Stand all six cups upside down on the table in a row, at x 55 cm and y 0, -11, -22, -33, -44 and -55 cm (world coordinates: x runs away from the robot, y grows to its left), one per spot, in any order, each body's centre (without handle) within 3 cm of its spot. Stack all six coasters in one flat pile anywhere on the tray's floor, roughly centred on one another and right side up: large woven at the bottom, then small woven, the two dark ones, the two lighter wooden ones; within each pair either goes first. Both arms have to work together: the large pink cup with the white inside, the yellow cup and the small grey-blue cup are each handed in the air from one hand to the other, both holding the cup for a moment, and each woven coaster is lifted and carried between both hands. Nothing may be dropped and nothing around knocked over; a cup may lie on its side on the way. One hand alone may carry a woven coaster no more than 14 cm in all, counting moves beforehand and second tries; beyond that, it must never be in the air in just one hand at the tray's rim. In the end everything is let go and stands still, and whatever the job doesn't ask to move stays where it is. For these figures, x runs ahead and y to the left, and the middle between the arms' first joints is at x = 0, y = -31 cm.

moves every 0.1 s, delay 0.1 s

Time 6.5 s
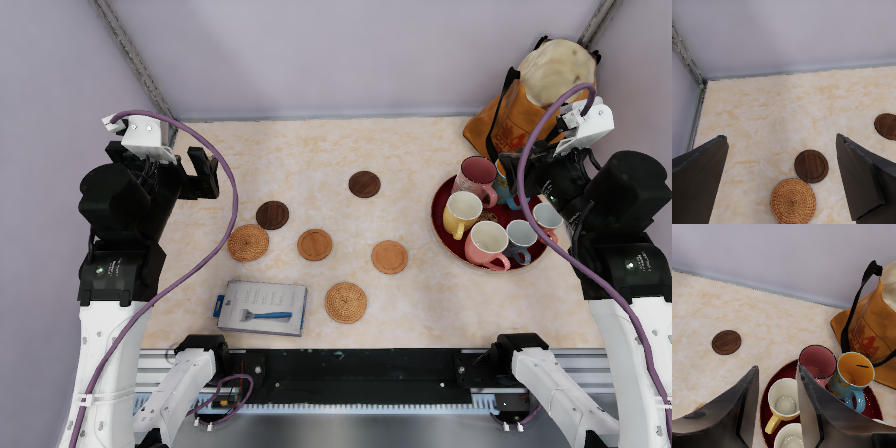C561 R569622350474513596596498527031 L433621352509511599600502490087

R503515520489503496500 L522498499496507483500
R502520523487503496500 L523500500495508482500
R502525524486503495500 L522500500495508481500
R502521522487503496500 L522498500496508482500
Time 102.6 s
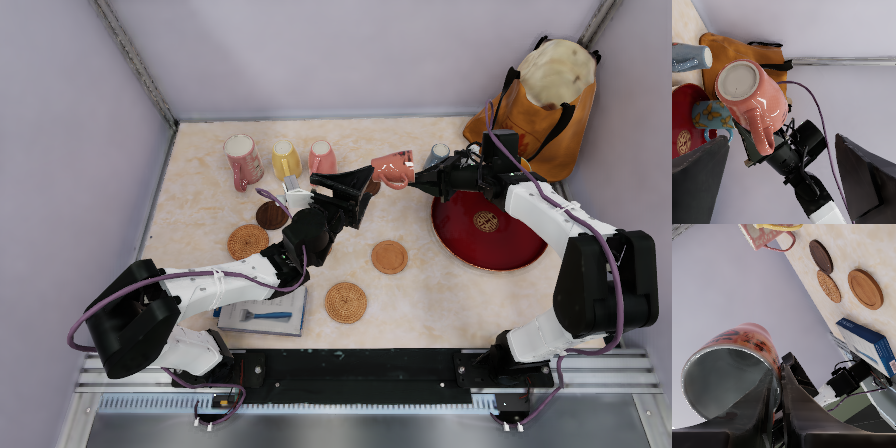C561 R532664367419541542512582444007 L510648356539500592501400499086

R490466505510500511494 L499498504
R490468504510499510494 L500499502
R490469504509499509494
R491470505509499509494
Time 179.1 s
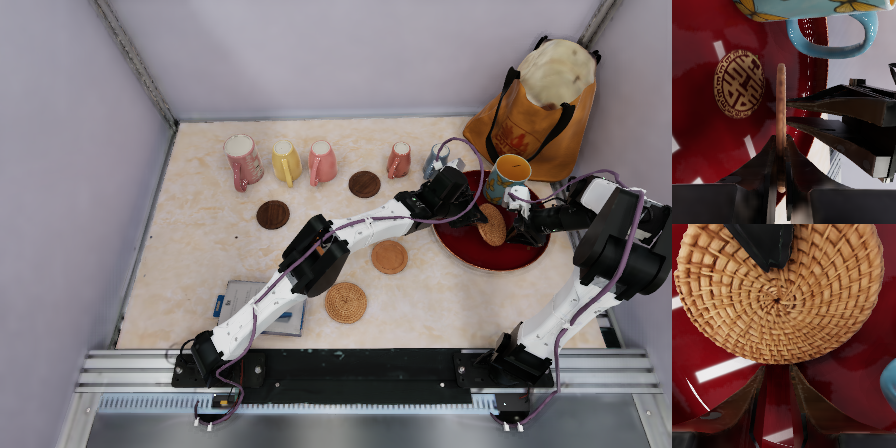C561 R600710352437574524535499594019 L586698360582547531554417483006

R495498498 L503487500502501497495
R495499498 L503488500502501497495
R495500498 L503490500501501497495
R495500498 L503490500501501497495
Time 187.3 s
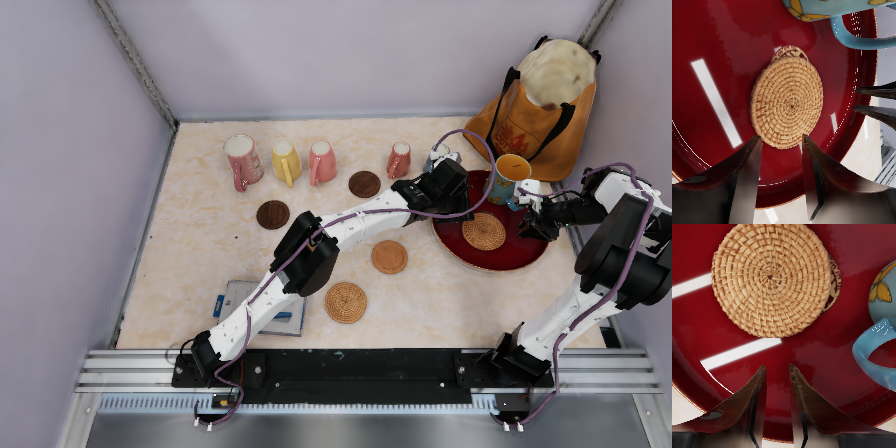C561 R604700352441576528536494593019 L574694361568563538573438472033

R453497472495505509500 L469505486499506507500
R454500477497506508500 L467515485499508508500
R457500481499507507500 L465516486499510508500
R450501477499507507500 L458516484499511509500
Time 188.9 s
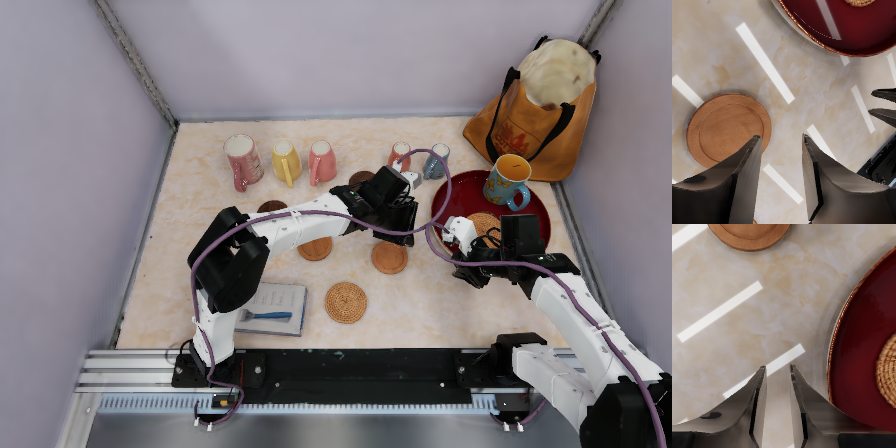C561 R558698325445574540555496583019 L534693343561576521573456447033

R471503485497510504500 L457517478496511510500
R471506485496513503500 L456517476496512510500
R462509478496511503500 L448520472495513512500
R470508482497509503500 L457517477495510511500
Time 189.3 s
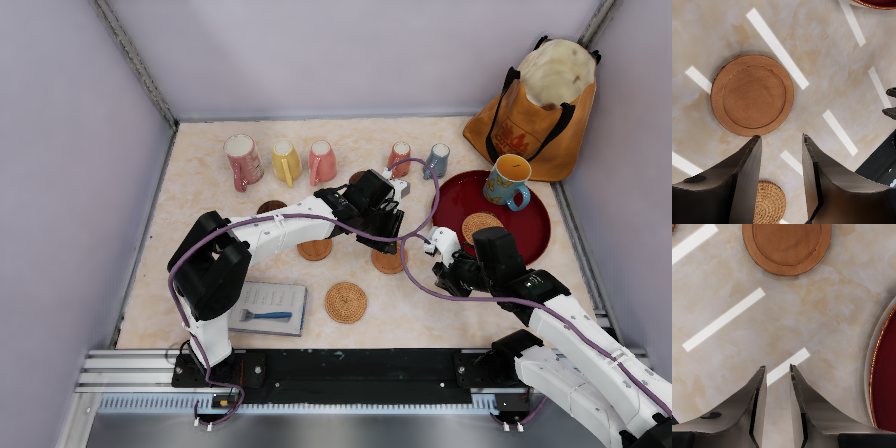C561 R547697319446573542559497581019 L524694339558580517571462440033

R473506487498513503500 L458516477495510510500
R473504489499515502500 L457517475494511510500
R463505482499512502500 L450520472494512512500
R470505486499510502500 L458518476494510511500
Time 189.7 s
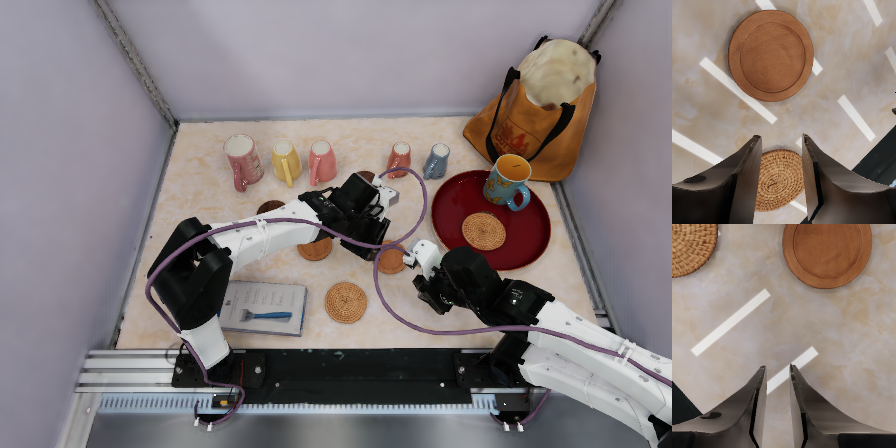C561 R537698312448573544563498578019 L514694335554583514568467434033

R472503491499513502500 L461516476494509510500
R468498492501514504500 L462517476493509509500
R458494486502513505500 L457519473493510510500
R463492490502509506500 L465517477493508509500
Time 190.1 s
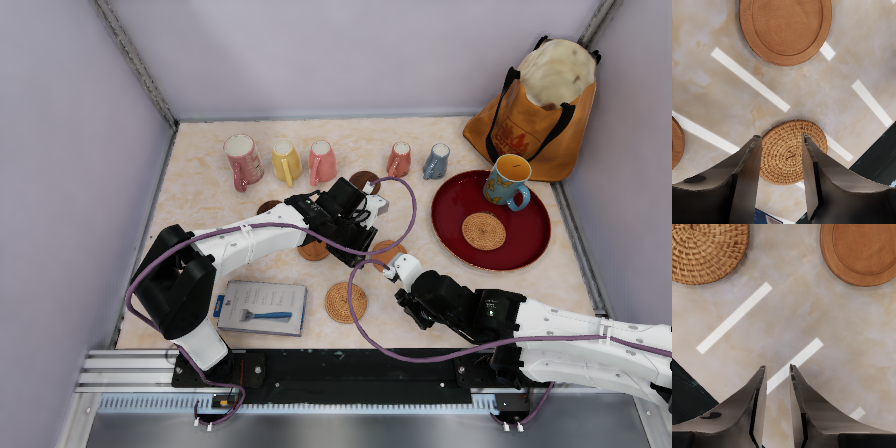C561 R530701306453576546568497573019 L506695331550586511565471429033

R464491492502511507500 L468517476493508509500
R464493491501512506500 L470519475493508509500
R462491489502510506500 L469522474492507509500
R461494488501508506500 L473524474492506508500
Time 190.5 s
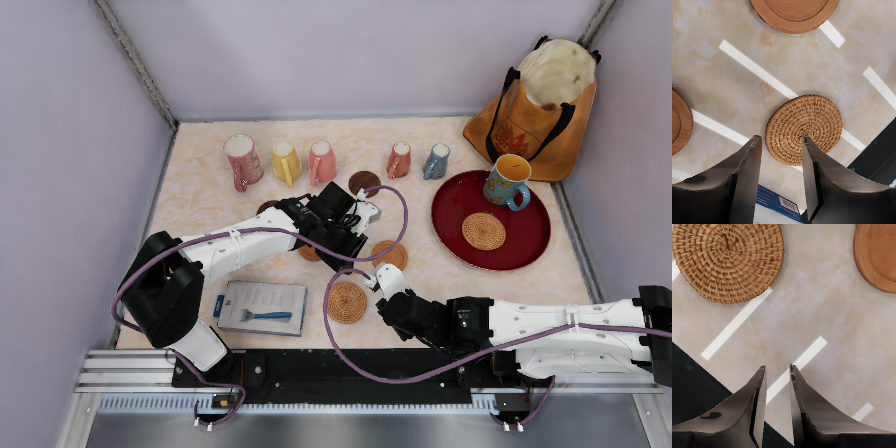C561 R520701301457575550573497568019 L500696328547588509561475425033

R470499492501508505500 L480524477493504507500
R472498494501508505500 L484525478493503506500
R477498495501505504500 L487521481493503505500
R481501498501504504500 L490518485495502504500
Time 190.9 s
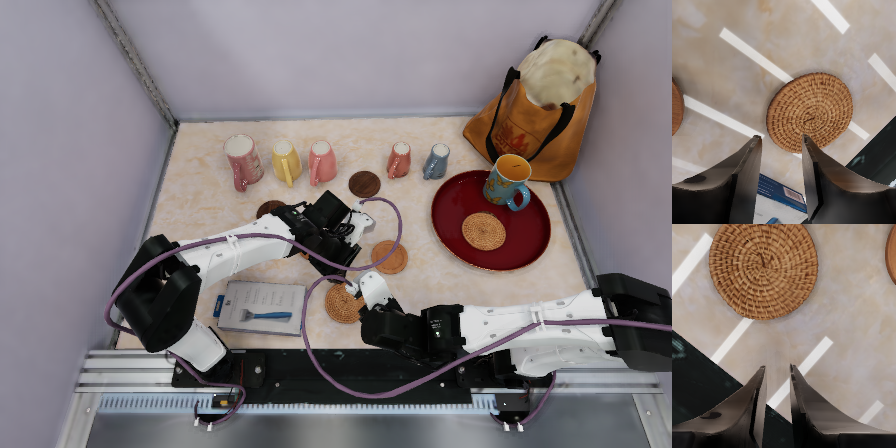C561 R512702298459575552577498564019 L495700324544590506560475424033

R484503500501502503500 L493515487495502503500
R485504501501502503500 L493516486495502504500
R484504501 L493515486495502504500
R485502501501500503500 L492516486495502504500
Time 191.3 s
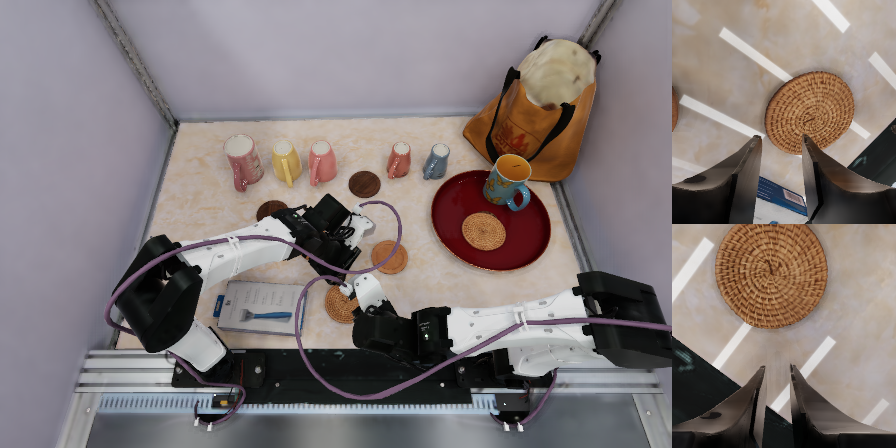C561 R510704299460574554579498561019 L496701324544590506560475424033

R485502502501500503500 L491516487494501504500
R486503503 L490515488494501505500
R488503503 L490514488494501505500
R489501502 L490514488494501505500
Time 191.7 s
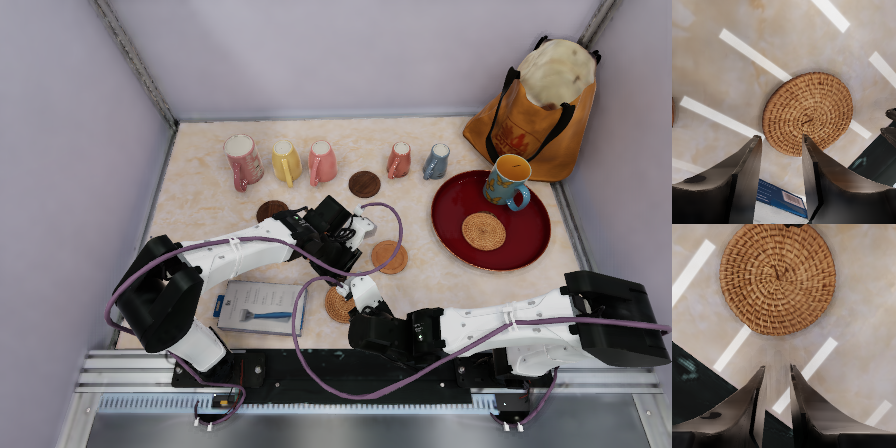C561 R508706299460574554579499561019 L496701323544589505559475423033

R491499501 L490514488494501505500
R492499501 L490513489495500504500
R493499501 L492512490495500504500
R494499501 L494509493496501503500
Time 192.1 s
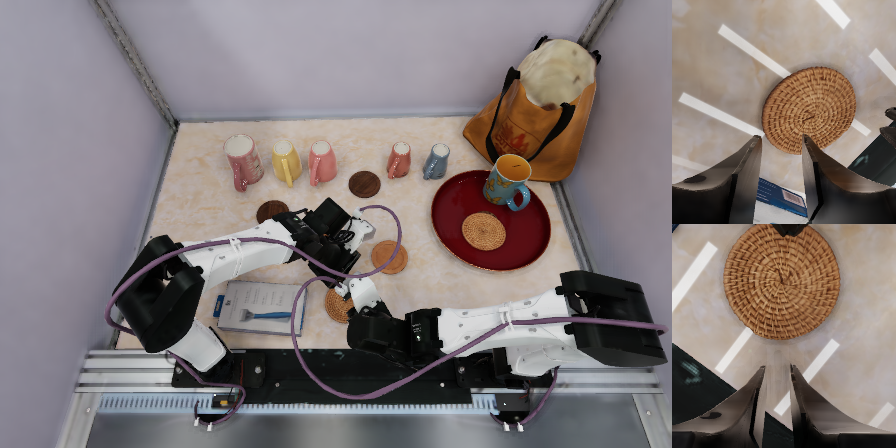C561 R507706299459573554579499561019 L495703322543590504560475424033

R495499501 L498505496497500502500
R496499501 L499503497
R498499500
hold
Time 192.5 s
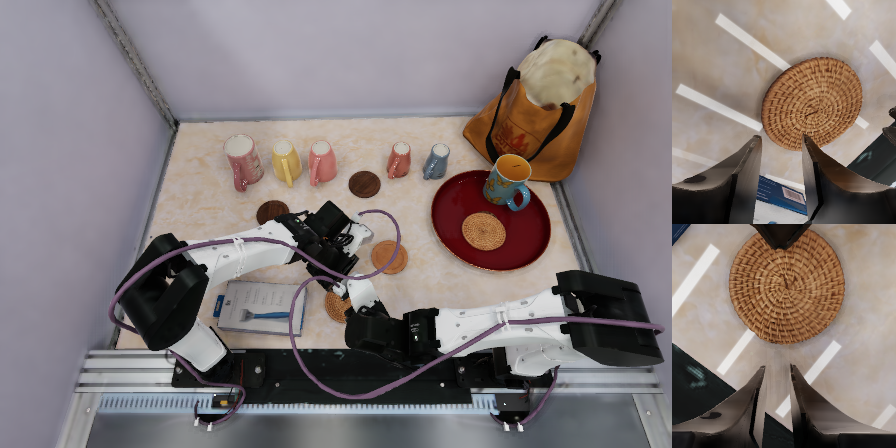C561 R506706299458573554579500561019 L493705320540591502560475424033

hold
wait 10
R501500504 L503502502
R501499508 L505505504
R501504508 L505509504
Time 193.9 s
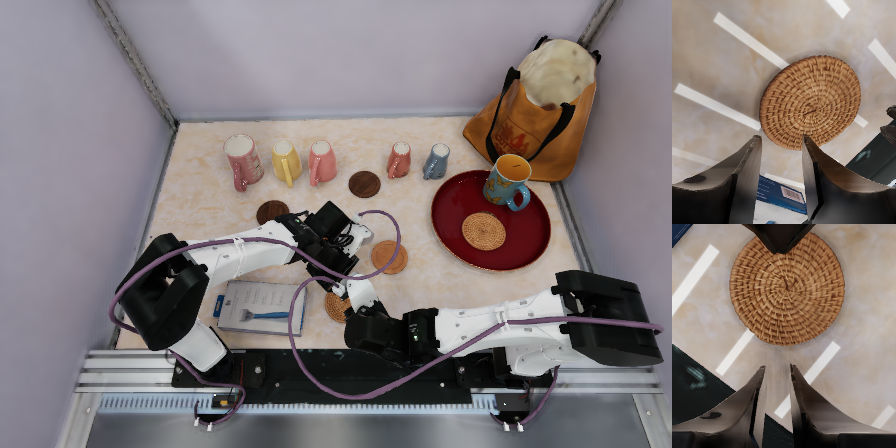C561 R505706299458573554579500561019 L493705320541591501560474424033

R500508506 L505511504
R498508501 L505507505
R499512498 L504506504502500498500
R502515497 L502509503
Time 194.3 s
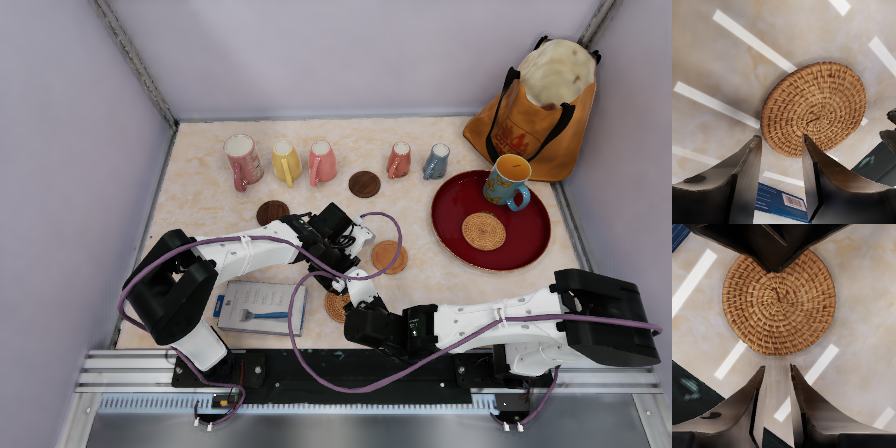C561 R505706302458572556580499560019 L494707321540592500560474424033

R503514497 L501509501
R505516497 L500510500
R507517497 L499509500
R508519497498499498500 L499509500
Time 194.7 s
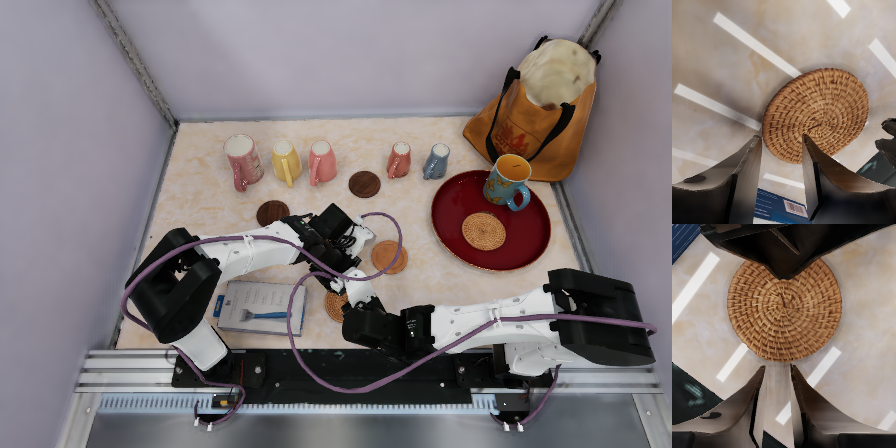C561 R504706302457571556580500561019 L495708321540591501560474424033

R508519496498499498500 L499510500
R508518496498499498500 L499510500
R507516496498499498500 L500510500
R507514496498499498500 L500508500
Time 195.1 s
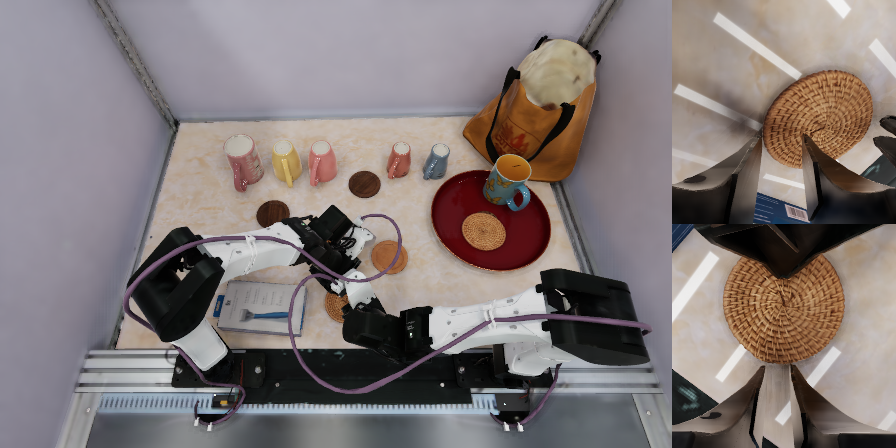C561 R504708302457571556580500561019 L495710321540592501560474424033

R508513497498499498500 L500506500
R508512496498499498500 L499505500
R509512496498499498500 L499504500
R508511497498499498500 L499505500
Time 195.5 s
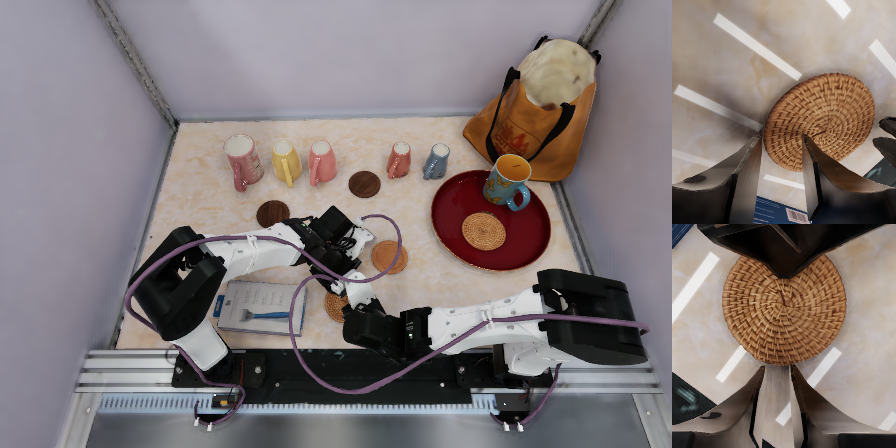C561 R504710302458571556580500561019 L495711321541591501560474424033

R504507497 L499505499
R500503498 L499504500
R501503498 L499504500
R501503499 L499504500
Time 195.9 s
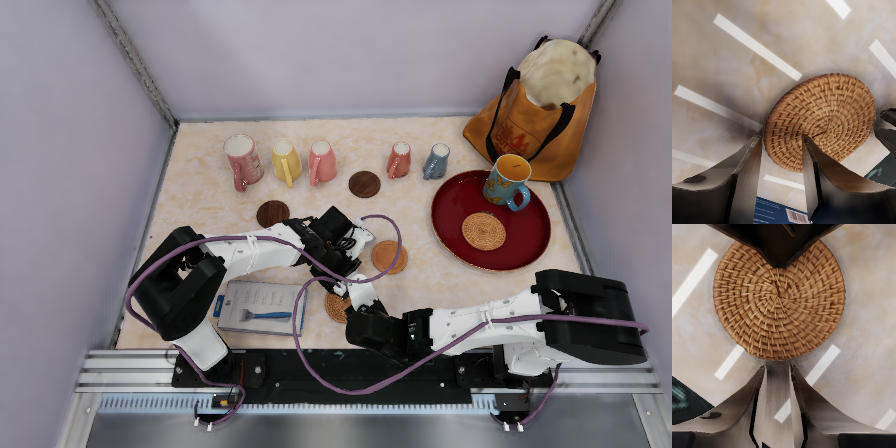C561 R505711302458572555579500561019 L495711321541591501560474424033

R501503499 L499504500
R502503499 L499504500
R502503499 L499504500
R502503499 L499504500
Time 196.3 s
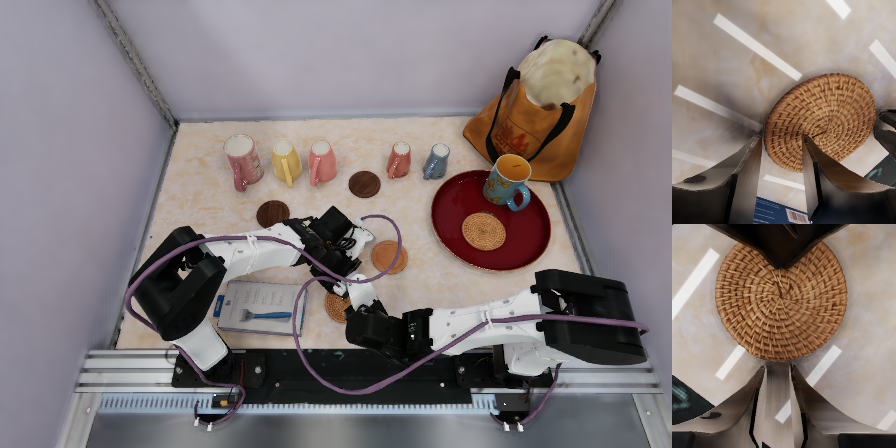C561 R505711302457572555579500561019 L495711321541591501560474424033

R502500499 L501503500
R502498500 L503503500502500501500
R501498500 L505502500
R501498501 L506501500503500502500
R500498501 L506503499
R500498502 L504505500
R499498503 L502505501501499500500
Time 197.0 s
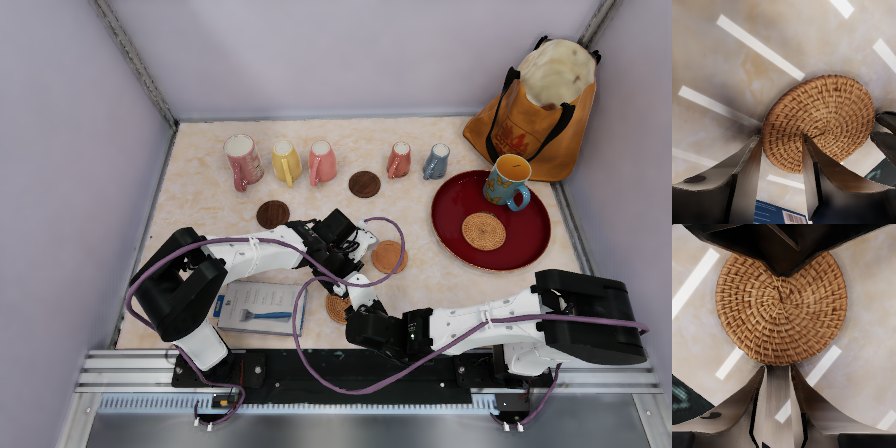C561 R505711302457572555579500561019 L496711320540592502559476423033

R498498505 L502505501
R497498506 L502505501
R496498507 L502505501
R495498508 L502505501
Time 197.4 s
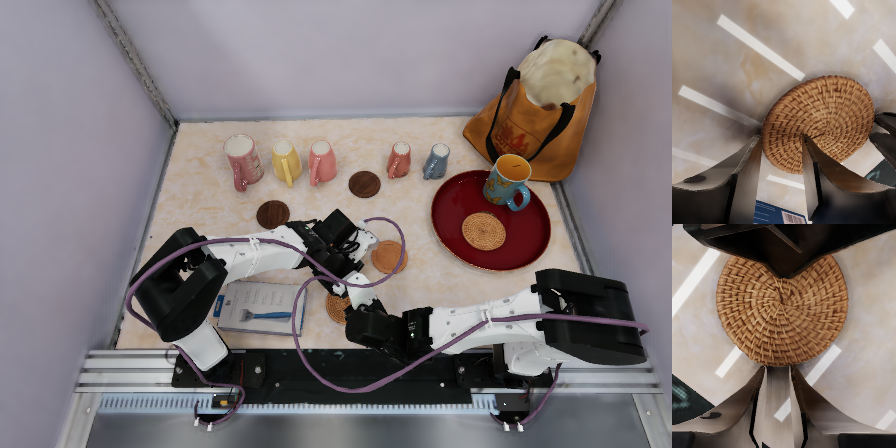C561 R505711302457572554578500562019 L496711320540592502559476423033

R494498510 L502505500
R493497511 L502505500
R492497512 L502505500500499500500
R492497512 L502503499493500495500
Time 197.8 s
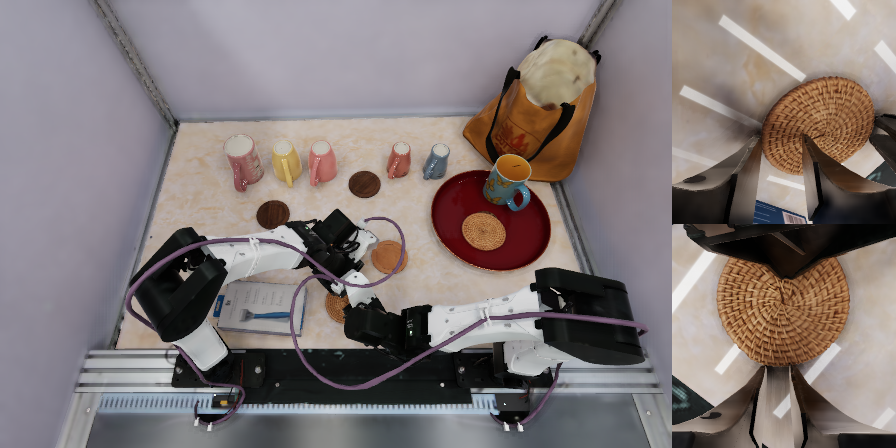C561 R505711302457573553578500563019 L496711321540592503560477423033

R493497512 L501502498487500490500
R493497511 L501500496481501486500
R493497511 L502499493477502483500
R494497509 L503499491477504483500
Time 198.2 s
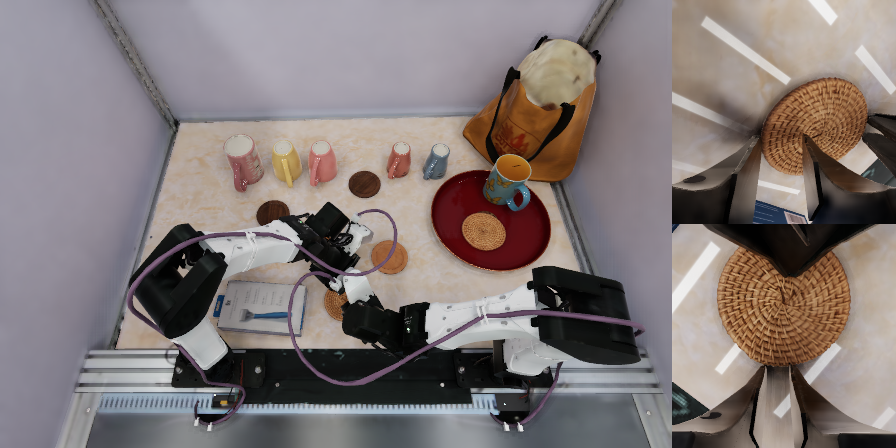C561 R504711303457574553578500563019 L495710322545589499561469427033

R494497509 L502499492478505483500
R494497509 L502499492479506483500
R494497509 L502498491479506483500
R494497508 L502498491481506484500
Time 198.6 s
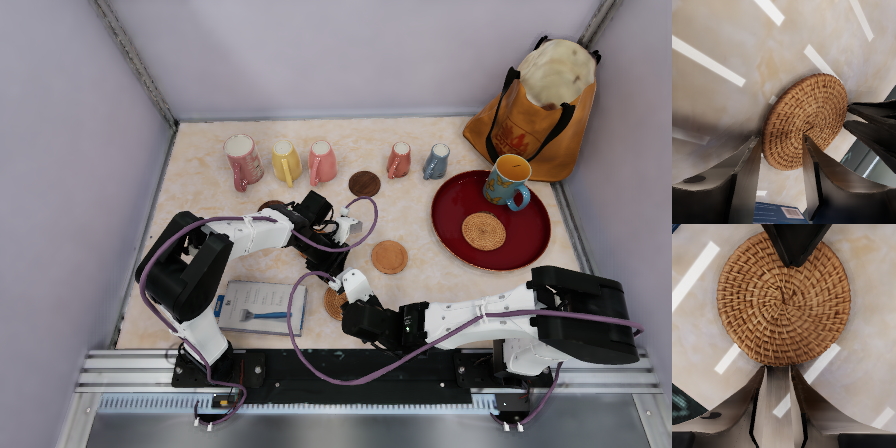C561 R504711304457574553578500563019 L495709323560577481554442439033

R494496508 L502498491483506486500
R495496508 L502498491484506487500
R495496508 L502498491485506487500
R496497506 L503496489486504486500
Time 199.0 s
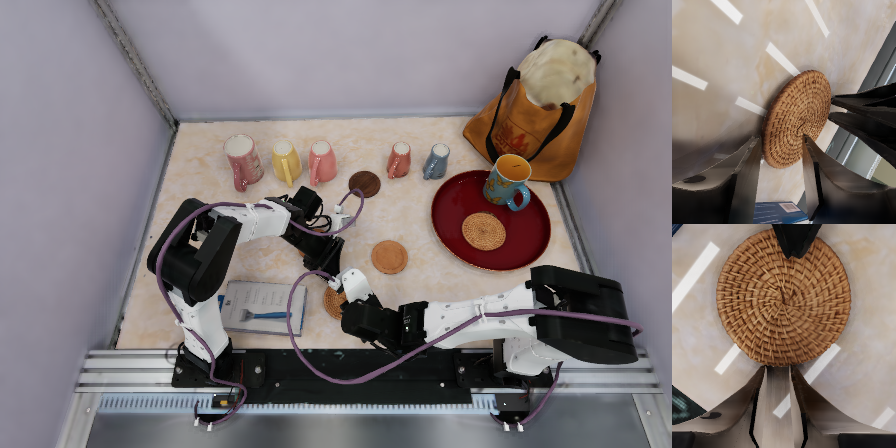C561 R504711304457574553578500563019 L494709324569565469546427449033

R498498504 L504494486488502486500
R499498502 L503491486490499487500
R501499500 L502489487491497487500
L503485490494494487500
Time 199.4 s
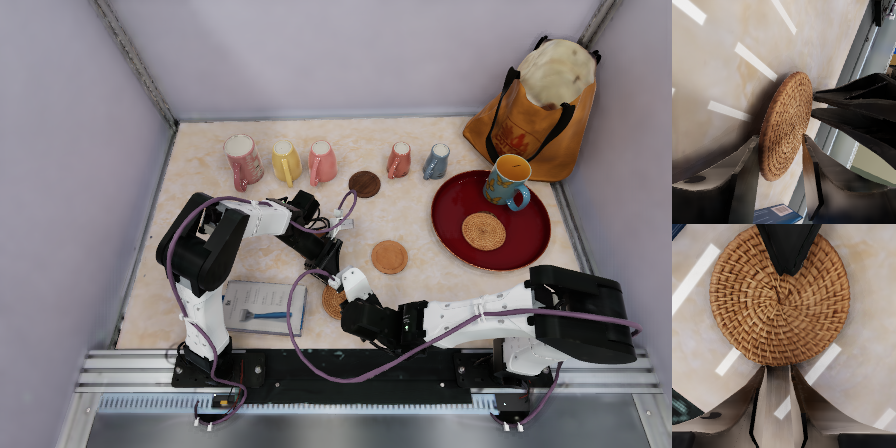C561 R503711304457573553578500562019 L496708320575553462536417457033

L503481495497491488500
R502499500 L503478498501489489500
R502499500 L505474501503488489500
R502499500 L508472504504487488500
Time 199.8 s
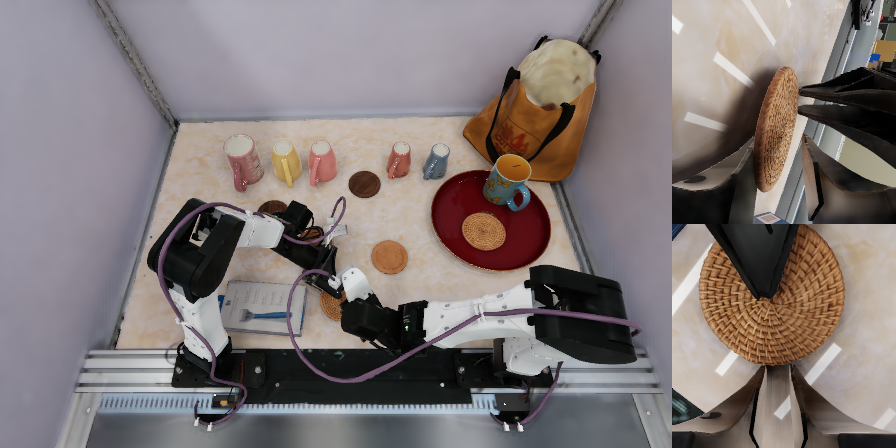C561 R503711304457573553578500562019 L495707316582546465534413465033

R503499500 L509472505504487488500
R503499500 L508476507504490489500
R502499501 L506481508505494493500
R502499501 L504485509506497496500
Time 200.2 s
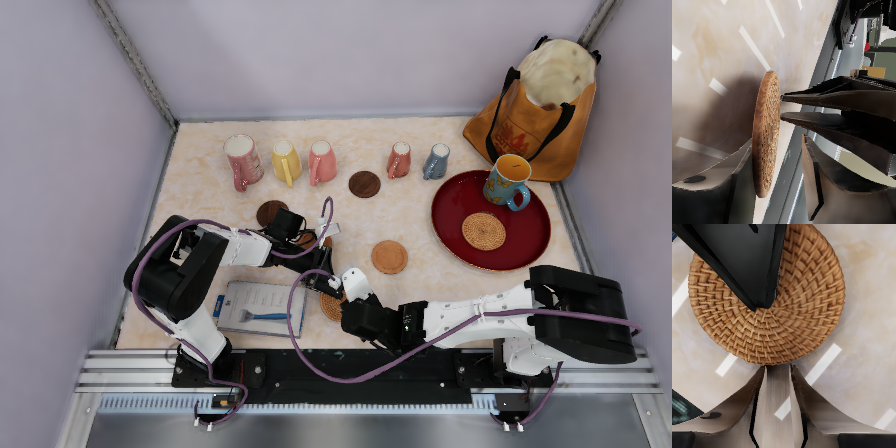C561 R503711304457573553578501562019 L496703315588541476532412466033

R501499502 L501489507507499499492
R501499502 L499491507508499500492
R500499502 L497494507509499502488
R500499503 L496496507509500503493
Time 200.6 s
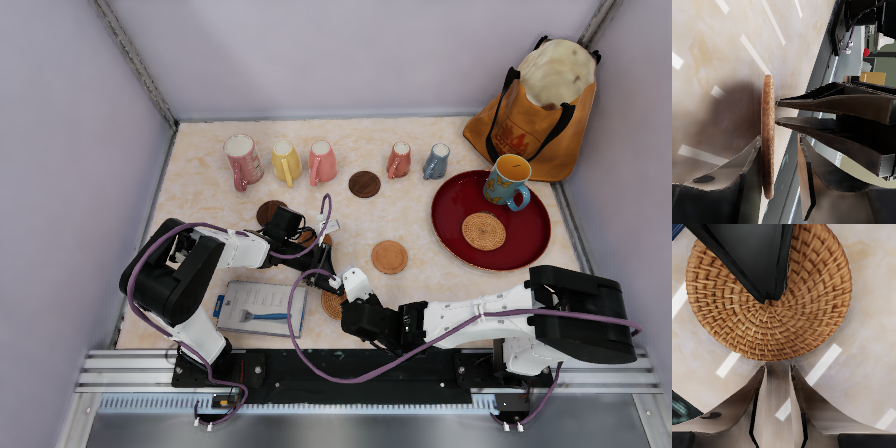C561 R503711305458573554579501561019 L497702316589541478532412464025

R500499503 L496499507508500503484
R500499502 L496500508507500502487
R500499502 L497499510506500500492
R500499503 L498497509506500500492
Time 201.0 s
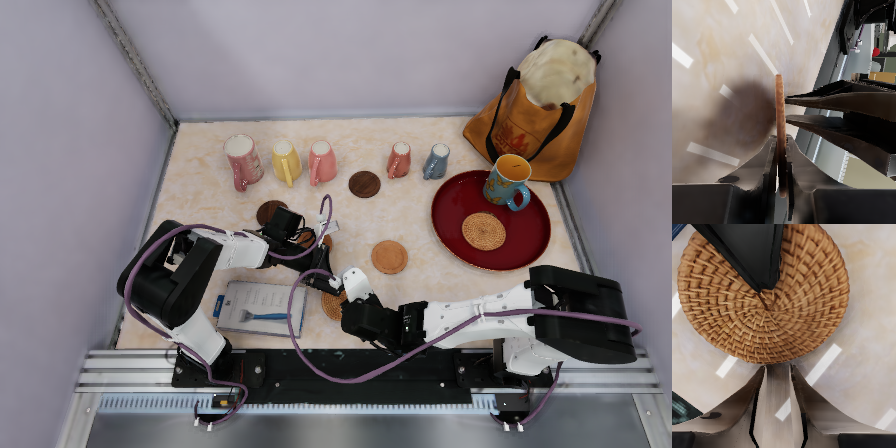C561 R503711305458573554579500561019 L496703316587544479534414462007

R499499502 L499496508505500499493
R499499502 L499496508504500499494
L499496508504500499495
R499499501 L499496508504500500495
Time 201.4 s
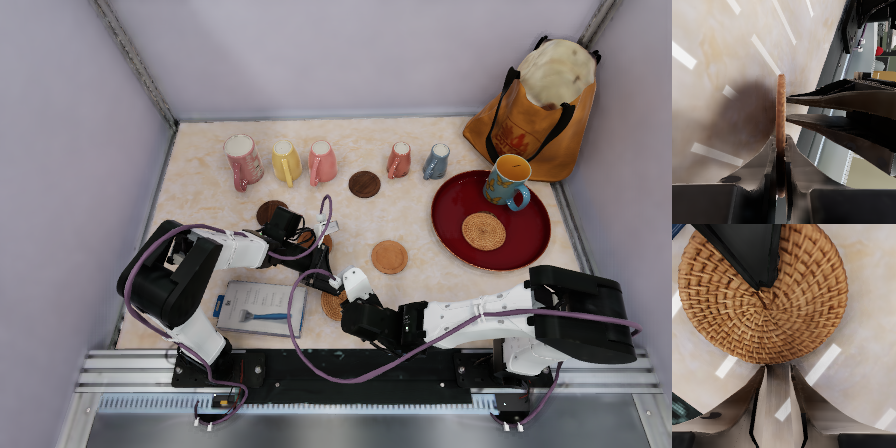C561 R503711305458573554579500561019 L496703317587544479534415460006

L500496507503499500495
R498499500 L501496506503500500495
R498499500 L501497504
R498499500 L500497503
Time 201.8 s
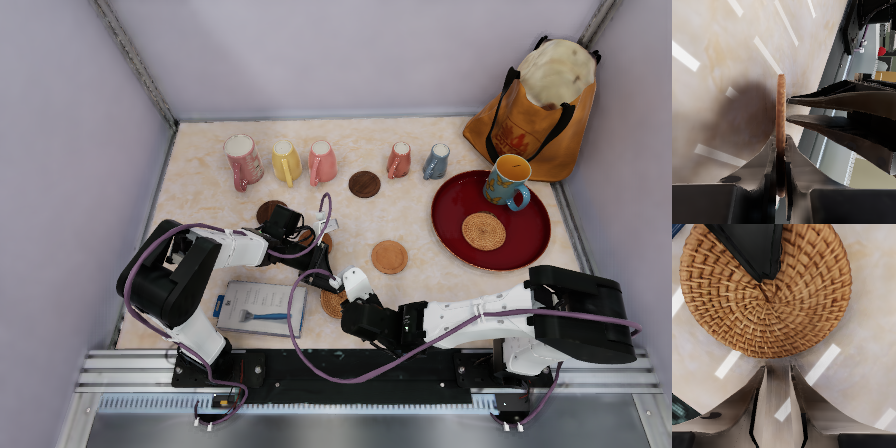C561 R504711305458572555579500561019 L495703318587545480534415459006

R499499500 L500498502
hold
hold
R498499499
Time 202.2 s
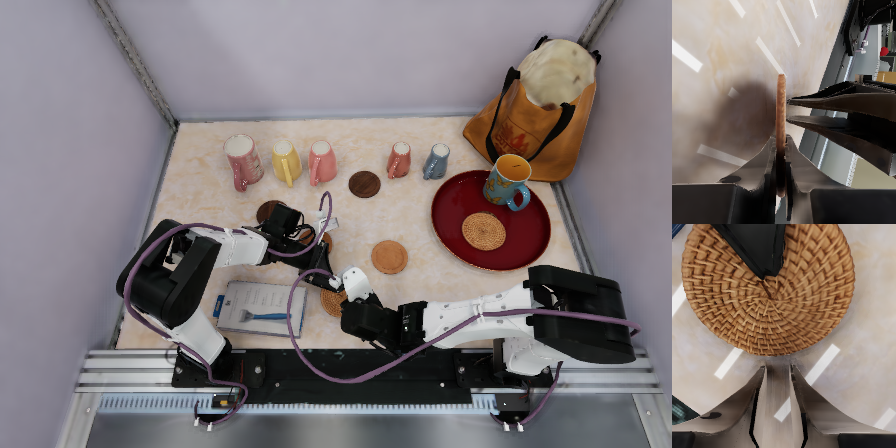C561 R504711305458572555579500561019 L495703318587545481534416458006

R499499499
hold
hold
hold
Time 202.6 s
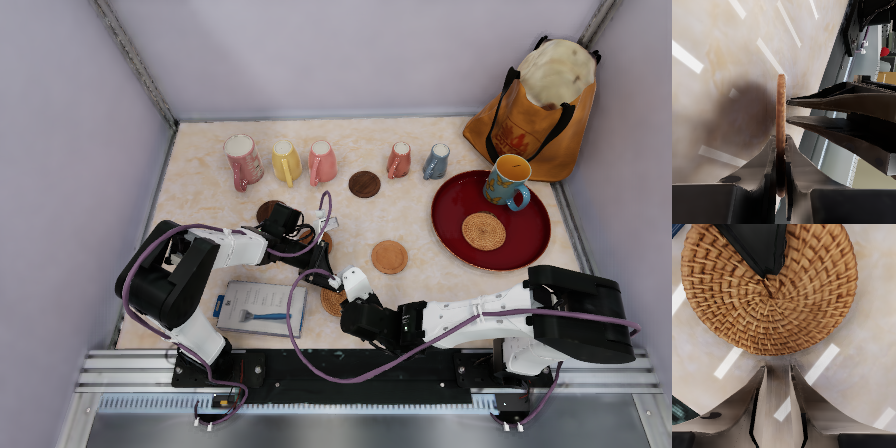C561 R504711305459573555579499561019 L495702319587545481534416458006

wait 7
R499497500 L501501498
R499495500 L502502496
R495497504 L502499495
R490499507 L503497495
R489499508 L503495494
R490498507 L503494493
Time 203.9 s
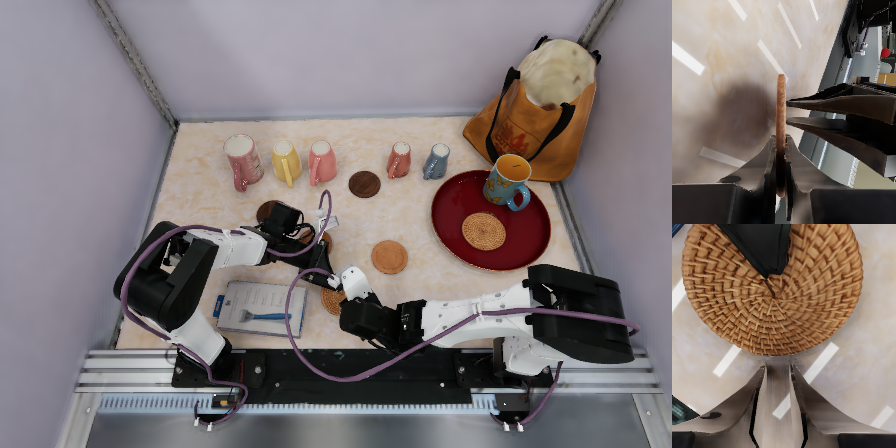C561 R503711306459573554579499561019 L496701319588545482534416457006

R496497507 L504492492
R501496509 L506489492
R507487512 L513482494497500500494
R513477515 L519474495496500500494
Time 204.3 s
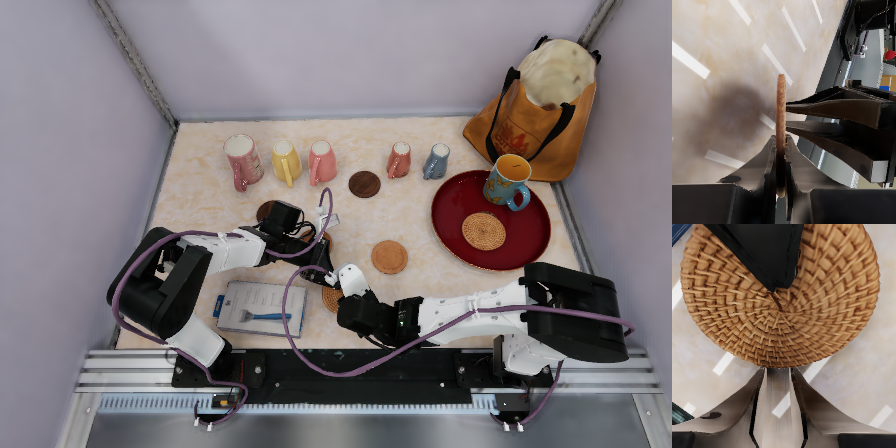C561 R503711307459574553579499562019 L497699319587546484535418454006

R522465519502500502500 L531464499495500499494
R529457523503499503500 L538457502493500499494
R533461524503497504500 L542462504492498499494
R533468524503495504500 L542470504491496499494
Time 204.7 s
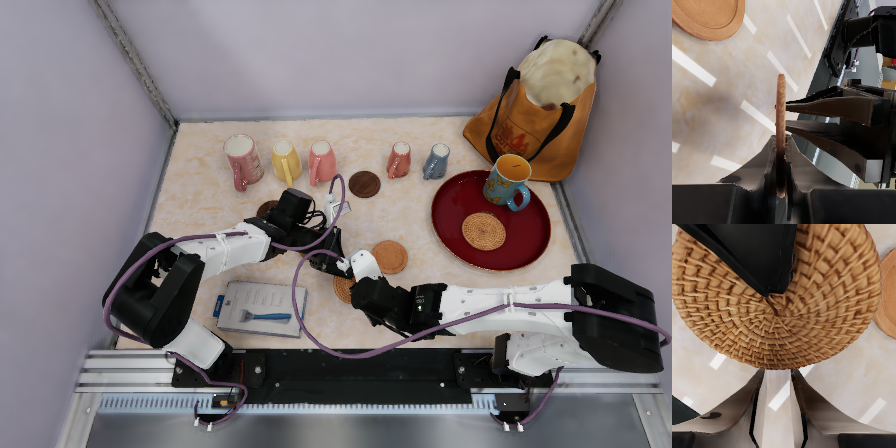C561 R511703311461576552579498562019 L505689323588546488535420451006

R532476522503492504500 L541479502489495500494
R521486516503493502500 L532490498488497500494
R523492517503492502500 L534496499488497500494
R525496518503490502500 L537499500489496499494
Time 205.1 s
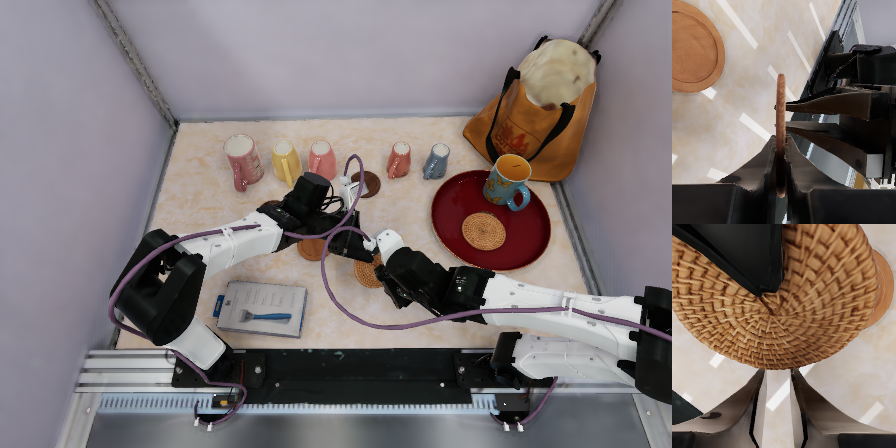C561 R522695317457575550576500565019 L515682328589546494538420453006

R533496523503489503500 L544499504491494499494
R526495520505490503500 L539498502492496498494
R523494519505488503500 L539498503493495498495
R522496519506486503500 L540500504493494498495
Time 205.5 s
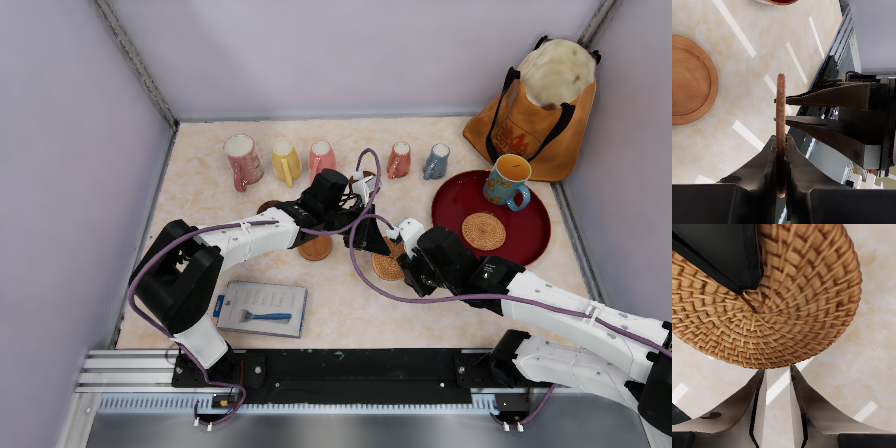C561 R534695322455576547573501568019 L524681332589546499541419458006

R528497522505485503500 L546500507494493498495
R522496519506486504500 L541499505495494497495
R520495518506484504500 L541499506495494497495
R519494518506482504500 L542499508496493497495
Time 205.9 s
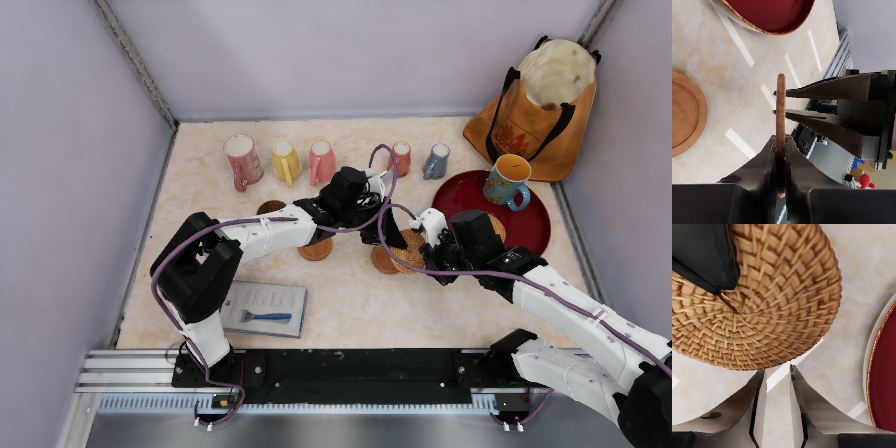C561 R546696328454577544570501572019 L534682336588547504545418464006

R524494521505481504500 L548498514497491497495
R517492518505483504500 L542497512498492496495
R516489519506482505500 L541496514499491496495
R517489519506481505500 L542496515499491496495
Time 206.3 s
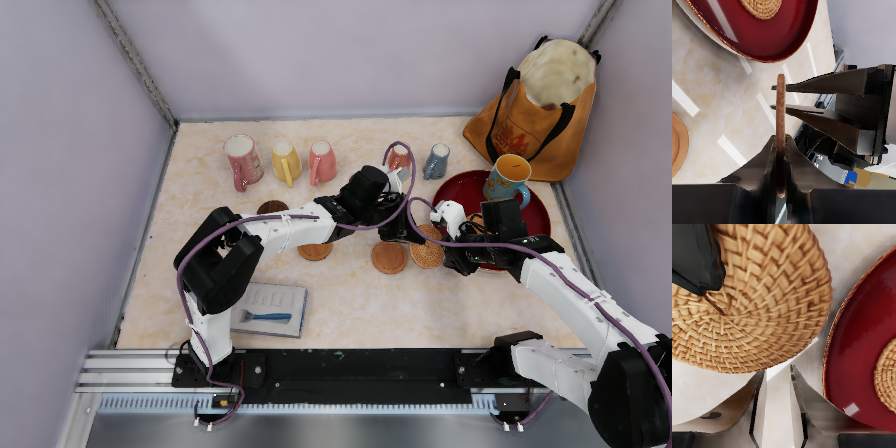C561 R557697333451578539564502577019 L544682339588547510548418469006

R523489522505480506500 L549496519500490496495
R516491517505483506500 L542498515500491496495
R514492515505482506500 L541499513499491497495
R516492514504481506500 L541499513498490497495
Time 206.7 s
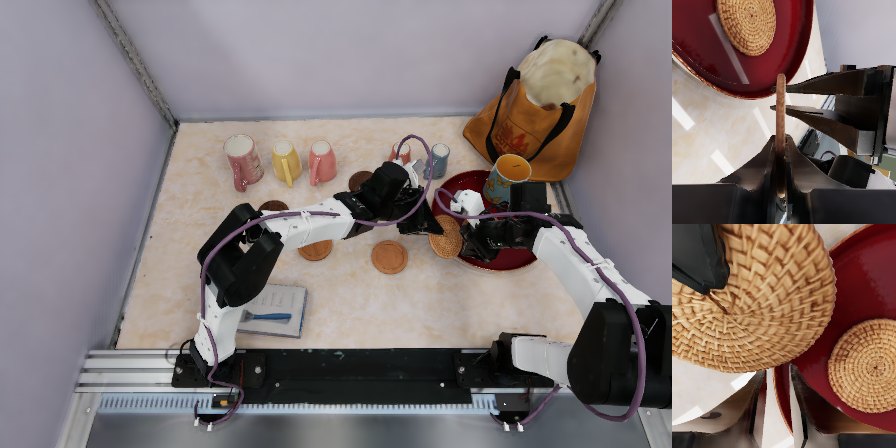C561 R567696339448578536558501582019 L553681344587546516549418472006

R523491519503482507500 L547498518499489497495
R515492514503485508500 L540499513499491497495
R514494511503484508500 L539501511498491497495
R515494510503484507500 L540502512498490498495
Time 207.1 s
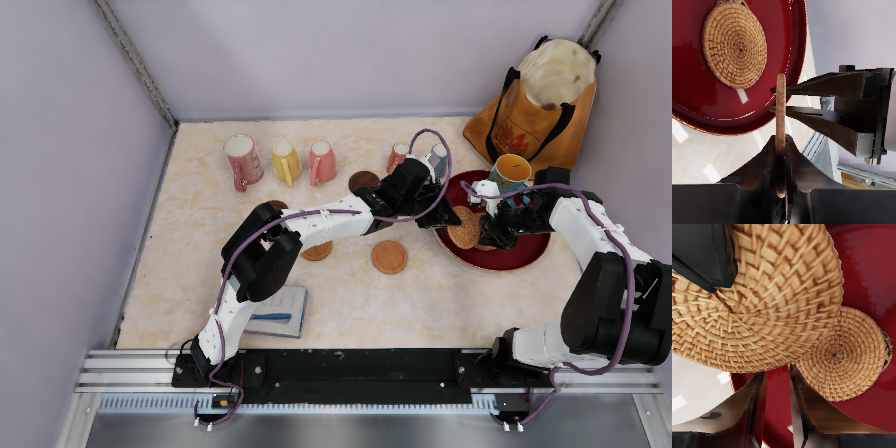C561 R578696345444578530547500588019 L565681350586546524551417476006

R520494515502484508500 L545501516499489497495
R522501515501485509500 L547508517499488497495
R519506511500486509500 L544513513498489498495
R510506506500488508500 L535513510498491498495
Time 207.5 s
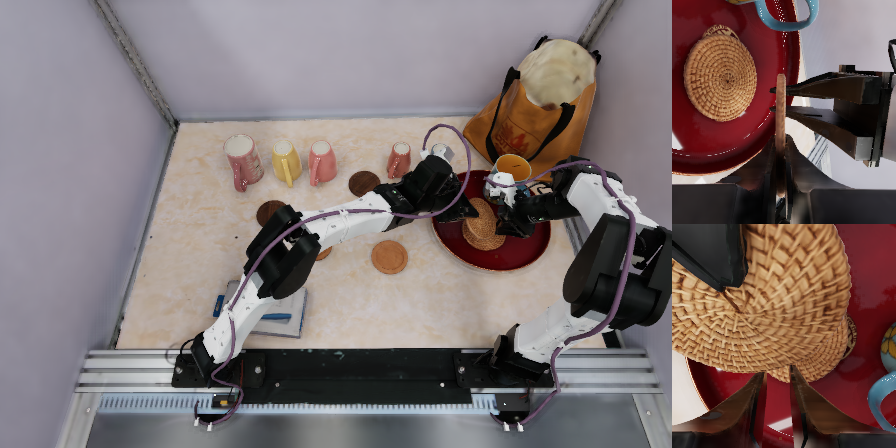C561 R590696352441577524536498593019 L576681355583545532553417480006

R504508503500491508500 L528517507498493498495
R500509500500493508500 L521517506499494497495
R498510501499495508500 L519518506499495497495
R496508499499497508500 L516516504500496497495
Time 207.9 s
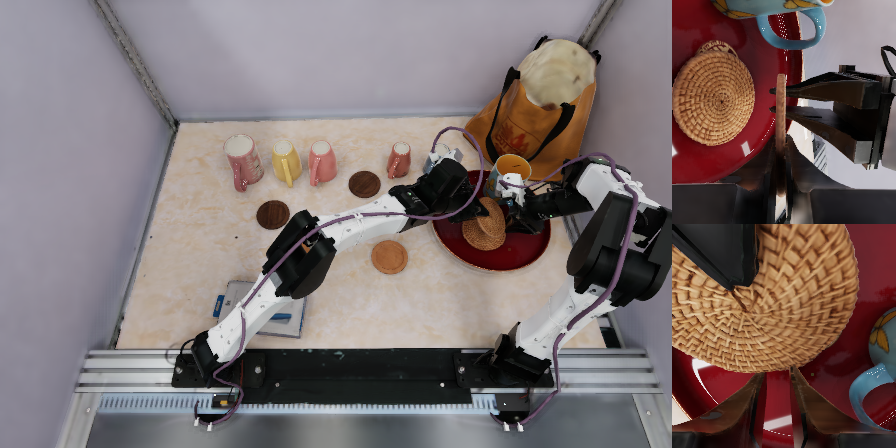C561 R596701355439577520528498596019 L582685358581546536554417484006

R495506498499499508500 L515514502500497497495
R494504498499500507500 L513511501501498497495
R495505499499500507500 L513509502501498496495
R495507500499500507500 L512511503501498496495
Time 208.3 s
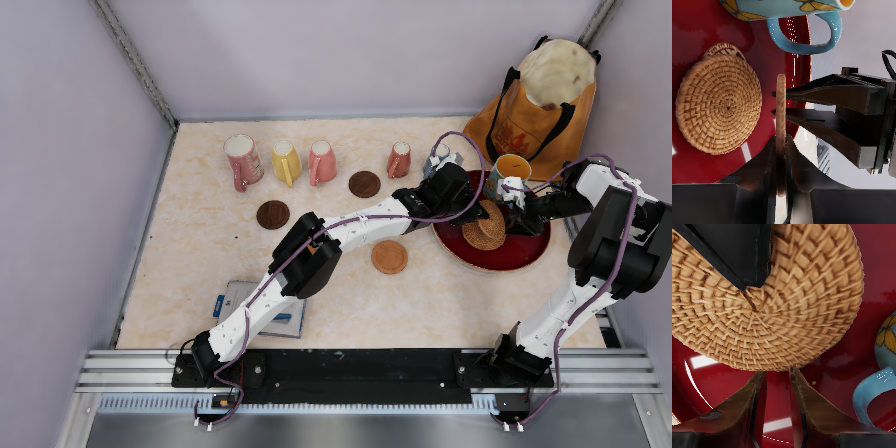C561 R597704355438576517526499597019 L583689358580547536555418486006

R495505501500500507500 L512510503501498496495
R496504501501501506500 L511509503501498496495
R497504502501501506500 L511508503502498496495
R497503503501501505500 L510507503502498496495
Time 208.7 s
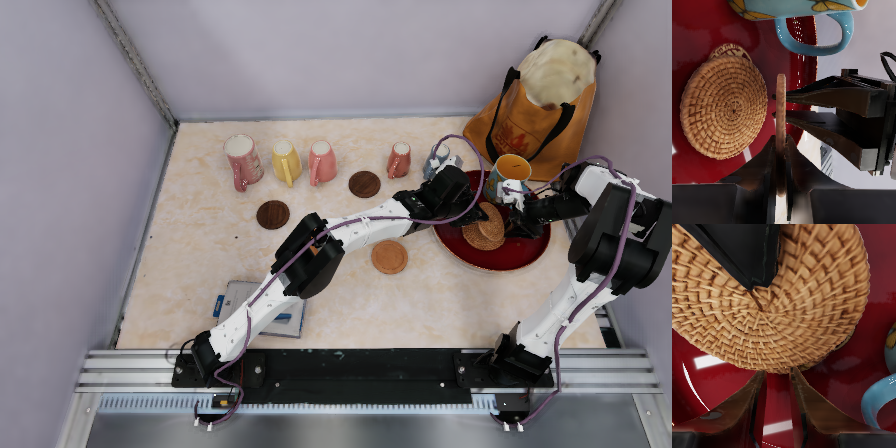C561 R597706354437576516525500597019 L584692359580548536555418486006

R496503502501501505500 L509506503502498496495
R495501502501501505500 L509506502501498496495
R495499502501501505500 L508506502501498497495
R495499502501501505500 L508507502501498497495
